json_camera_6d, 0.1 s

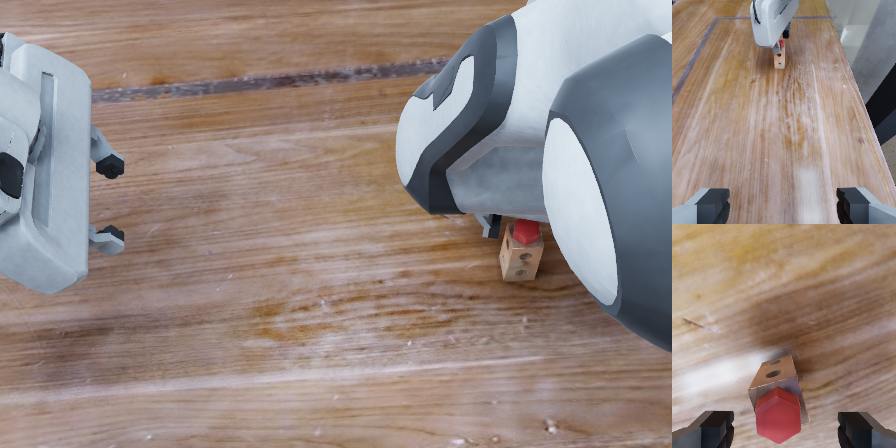R 179 7 977, 0 62 79, 98 17 -13, 57. L -183 -19 857, 57 40 72, 11 83 -55, 61. Camera 893, 0 -56 -83
{"right": {"position": [0.179, 0.007, 0.977], "rotation": [0.215, -0.770, 0.601, 0.977, 0.168, -0.135], "gripper": 0.057}, "left": {"position": [-0.183, -0.019, 0.857], "rotation": [0.814, -0.393, -0.428, 0.110, 0.828, -0.550], "gripper": 0.061}}

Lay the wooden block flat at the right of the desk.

{"right": {"position": [0.179, 0.005, 0.985], "rotation": [0.117, -0.569, 0.814, 0.993, 0.072, -0.093], "gripper": 0.058}, "left": {"position": [-0.183, -0.019, 0.857], "rotation": [0.815, -0.392, -0.427, 0.110, 0.828, -0.550], "gripper": 0.060}}
